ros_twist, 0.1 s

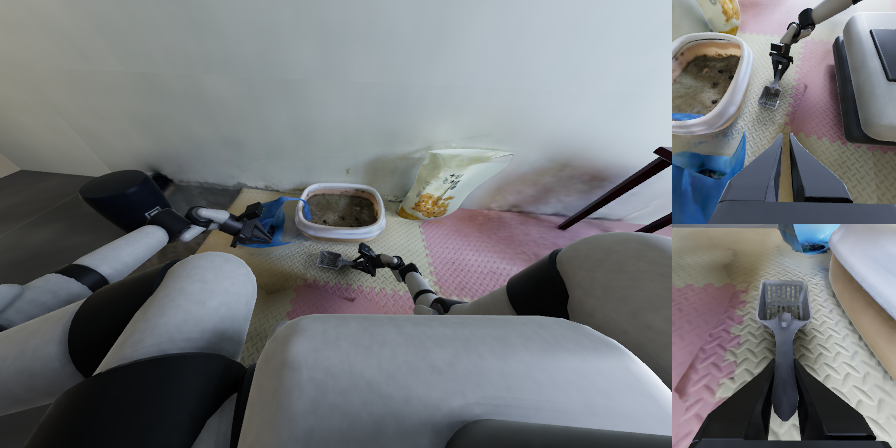R 503 -30 40, 19 83 -53, 98 -21 2, 21. L 440 270 283, 6 -73 -68, -100 -8 -1, 9. Base. Camera 64 59 753, 69 -1 -72, 0 -100 1

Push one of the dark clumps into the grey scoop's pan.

right_twist: {linear: {x: -0.098, y: 0.056, z: 0.019}, angular: {x: 0.21, y: 0.21, z: 0.09}}
right_gripper: {position: 0.000}
left_twist: {linear: {x: 0.000, y: 0.000, z: 0.000}, angular: {x: 0.00, y: 0.00, z: 0.00}}
left_gripper: {position: 0.008}
cmd_vel: {linear: {x: 0.000, y: 0.000}, angular: {z: 0.00}}
